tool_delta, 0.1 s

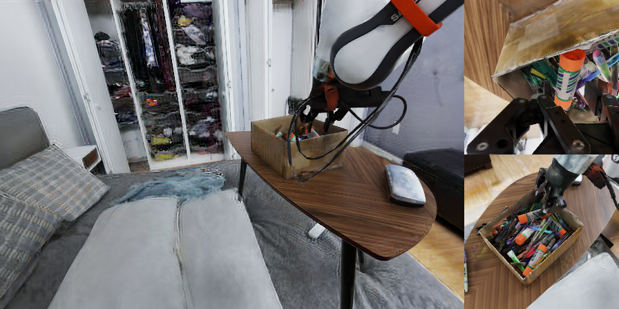R 236 202 630, 6 90 44, -100 3 8, 42. Camera 315, -2 40 92, 100 4 0

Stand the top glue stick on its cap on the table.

R499504517497499500499
